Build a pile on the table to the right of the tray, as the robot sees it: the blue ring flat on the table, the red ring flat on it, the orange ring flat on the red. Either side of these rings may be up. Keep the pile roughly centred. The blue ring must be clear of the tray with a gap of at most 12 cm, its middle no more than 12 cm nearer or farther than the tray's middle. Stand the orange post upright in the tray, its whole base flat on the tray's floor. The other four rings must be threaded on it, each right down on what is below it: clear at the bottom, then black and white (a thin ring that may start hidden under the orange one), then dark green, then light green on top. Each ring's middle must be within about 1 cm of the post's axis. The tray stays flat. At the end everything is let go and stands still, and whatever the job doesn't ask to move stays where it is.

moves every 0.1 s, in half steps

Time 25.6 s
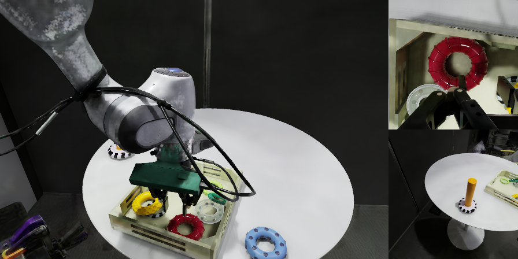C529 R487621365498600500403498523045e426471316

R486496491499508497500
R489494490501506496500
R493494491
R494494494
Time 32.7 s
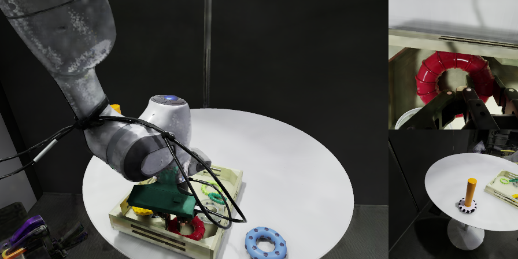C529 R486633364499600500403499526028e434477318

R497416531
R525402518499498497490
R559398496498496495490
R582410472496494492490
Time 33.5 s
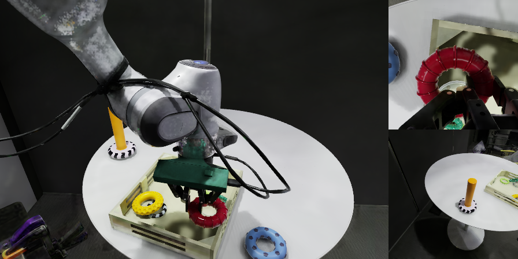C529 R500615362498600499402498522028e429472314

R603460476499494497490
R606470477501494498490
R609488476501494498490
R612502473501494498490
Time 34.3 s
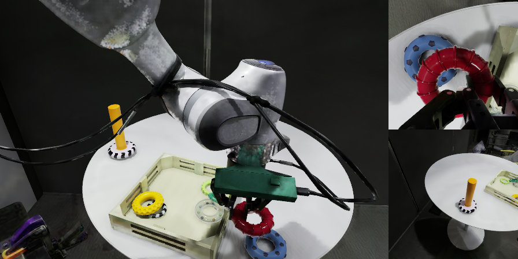C529 R525615355496600501401496515028e440481310

R574540482495494496490
R556536486493494495490
R542530490494496494490
R532524493494496494490
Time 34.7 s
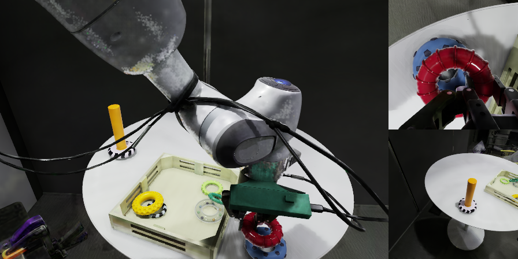C529 R529622353495600502401495514028e446487309

R530518494492498493490
R530516494493498491490
R530514494493498491490
R530514494493498489490
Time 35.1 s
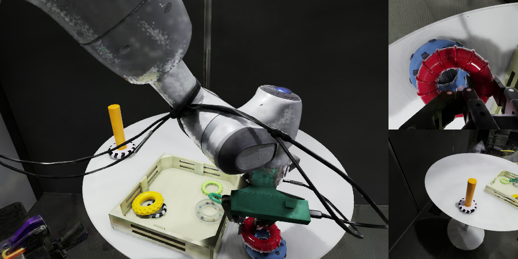C529 R529625353494600502401494513028e448490310

R530514494493498489490
R532510495493498489490
R532504495493500489490
R532500495493500489490
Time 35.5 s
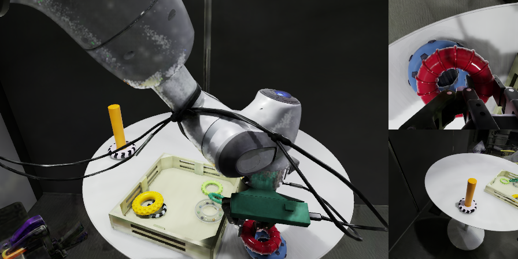C529 R529627353494600502401494513028e449490310

R530500494495500490490
R528500493495500490490
R528500493495500490490
R523500496495500492490
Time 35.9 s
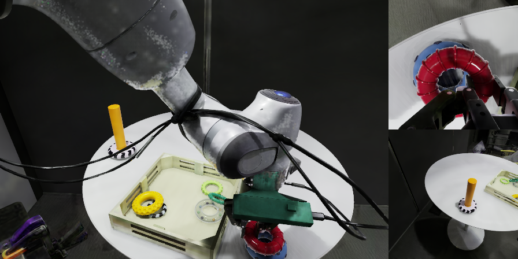C529 R532627353496600500401496512028e449491310

R515498499496502494490
R508498501
R504498501
hold
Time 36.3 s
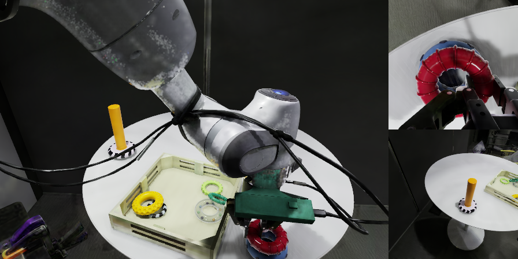C529 R533627353498600499401498513028e449491311

hold
hold
hold
hold
R498498499500500500516
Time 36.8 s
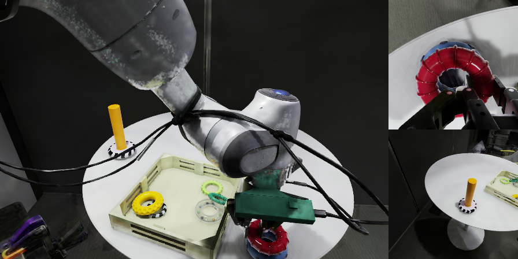C529 R533627353498600499401498513028e449491311

R498498499500500500516
R498498499500500500516
R498498499500500500509
hold
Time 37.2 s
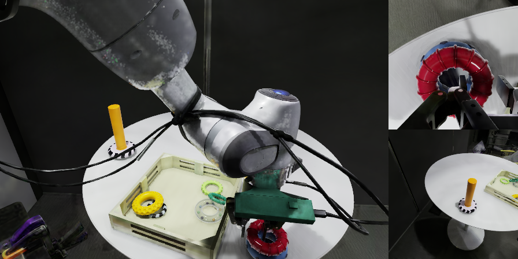C529 R533627353498600499401498513043e449491311

hold
R498454499
R500408500
R470410512501506498500
R434426523500512500500
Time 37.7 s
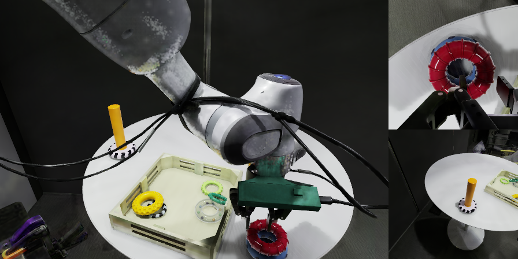C529 R535619354502600499401502514043e446487312

R399456531499518502500
R401480526499516504500
R399488527499518502500
R400490530501520498500
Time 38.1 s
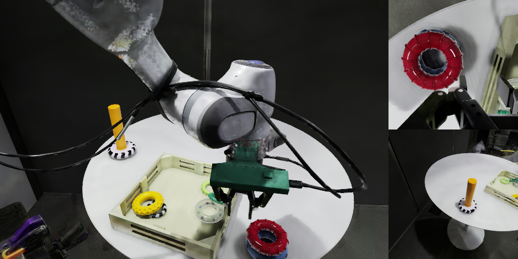C529 R524616359502600497402502521043e440481314

R393488531501522498500
R411486523499518497500
R410482520499518497500
R408482520497520497500
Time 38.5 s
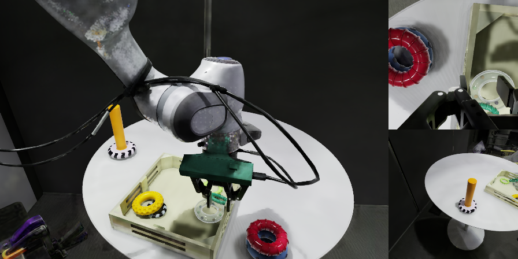C529 R513616365503600497405504530043e434476317

R400482523498522495500
R415484516497518497500
R413484517497518497500
R413484517497520497500
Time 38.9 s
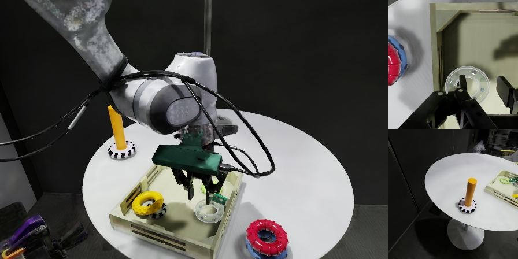C529 R501615370504600495408506538043e428472320

R404486523498522495500
R420486516498516495500
R418488515498516495500
R418488515496518494500
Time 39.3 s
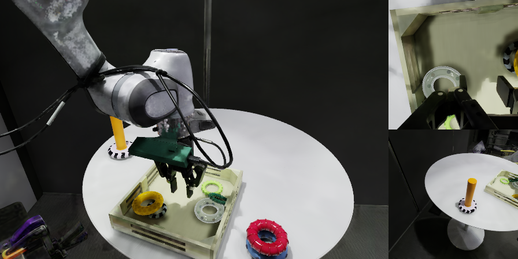C529 R490614375505600494412507546043e422470323

R416490514496520494500
R425492513495516496500
R436498507495514496500
R449504501495512496500
